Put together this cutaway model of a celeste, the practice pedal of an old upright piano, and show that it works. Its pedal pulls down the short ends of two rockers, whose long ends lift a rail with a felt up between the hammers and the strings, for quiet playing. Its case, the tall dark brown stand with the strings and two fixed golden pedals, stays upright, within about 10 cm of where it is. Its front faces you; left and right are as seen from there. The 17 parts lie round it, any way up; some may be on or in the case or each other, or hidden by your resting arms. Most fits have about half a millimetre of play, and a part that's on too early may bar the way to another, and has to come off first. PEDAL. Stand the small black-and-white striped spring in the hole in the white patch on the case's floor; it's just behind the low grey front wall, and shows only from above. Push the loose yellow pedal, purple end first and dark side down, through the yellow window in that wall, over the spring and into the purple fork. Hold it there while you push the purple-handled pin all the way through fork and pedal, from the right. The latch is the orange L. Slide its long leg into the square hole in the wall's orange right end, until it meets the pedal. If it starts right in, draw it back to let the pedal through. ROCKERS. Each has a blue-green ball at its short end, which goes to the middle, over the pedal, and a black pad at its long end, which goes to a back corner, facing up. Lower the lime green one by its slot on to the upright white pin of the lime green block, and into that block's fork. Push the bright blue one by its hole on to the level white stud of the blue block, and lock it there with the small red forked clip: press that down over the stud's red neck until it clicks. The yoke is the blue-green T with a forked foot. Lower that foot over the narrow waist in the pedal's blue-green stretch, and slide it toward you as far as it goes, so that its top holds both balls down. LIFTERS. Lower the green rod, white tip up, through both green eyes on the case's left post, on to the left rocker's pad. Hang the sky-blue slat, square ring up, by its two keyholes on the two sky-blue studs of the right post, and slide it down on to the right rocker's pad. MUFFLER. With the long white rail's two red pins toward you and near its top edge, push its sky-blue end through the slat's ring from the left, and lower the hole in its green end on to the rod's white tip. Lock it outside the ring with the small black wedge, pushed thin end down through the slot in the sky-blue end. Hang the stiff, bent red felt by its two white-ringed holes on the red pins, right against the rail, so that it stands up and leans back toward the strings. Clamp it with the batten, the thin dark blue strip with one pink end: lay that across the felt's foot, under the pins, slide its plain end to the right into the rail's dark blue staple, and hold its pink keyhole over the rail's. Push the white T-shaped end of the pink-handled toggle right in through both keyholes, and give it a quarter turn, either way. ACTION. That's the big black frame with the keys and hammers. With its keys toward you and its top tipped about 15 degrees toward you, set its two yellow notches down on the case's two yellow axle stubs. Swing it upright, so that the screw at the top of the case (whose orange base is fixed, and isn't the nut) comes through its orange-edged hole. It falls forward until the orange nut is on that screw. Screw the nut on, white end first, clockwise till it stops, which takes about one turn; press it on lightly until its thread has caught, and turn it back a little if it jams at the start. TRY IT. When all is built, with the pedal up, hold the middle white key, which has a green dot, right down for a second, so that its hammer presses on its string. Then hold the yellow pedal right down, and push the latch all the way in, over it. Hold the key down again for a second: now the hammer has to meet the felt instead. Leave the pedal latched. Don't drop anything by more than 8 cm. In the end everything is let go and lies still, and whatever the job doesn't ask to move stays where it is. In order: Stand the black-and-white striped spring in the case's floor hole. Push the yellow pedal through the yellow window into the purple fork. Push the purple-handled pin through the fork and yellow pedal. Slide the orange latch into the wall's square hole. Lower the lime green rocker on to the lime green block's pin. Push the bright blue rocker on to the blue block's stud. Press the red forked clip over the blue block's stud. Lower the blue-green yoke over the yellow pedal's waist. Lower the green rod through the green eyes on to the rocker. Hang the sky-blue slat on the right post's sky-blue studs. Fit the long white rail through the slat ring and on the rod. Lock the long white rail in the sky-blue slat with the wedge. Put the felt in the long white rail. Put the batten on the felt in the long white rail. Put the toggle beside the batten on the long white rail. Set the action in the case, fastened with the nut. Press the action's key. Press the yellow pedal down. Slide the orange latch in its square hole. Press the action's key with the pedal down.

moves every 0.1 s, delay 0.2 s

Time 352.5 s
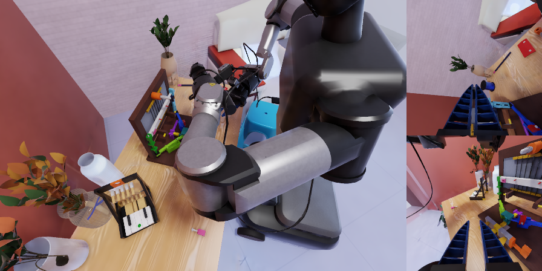C556 R520650373437521425428521567021e589585467 L497613402487527595547587482005e503575273

L496501502501495494496
L497501502501496495496
L497501501501496495496
L497501501501496494496
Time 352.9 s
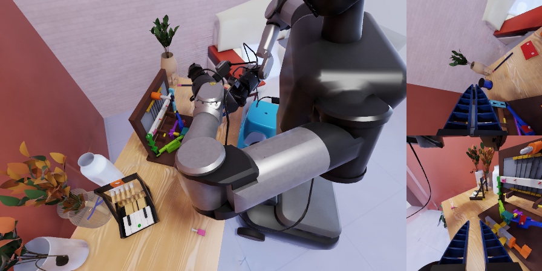C556 R520650373437521425428521567021e589585467 L494613403482527595555582487005e503576273

L497501501501497494496
L497501501501496495496
L495501501501496495496
L497501501501496495496
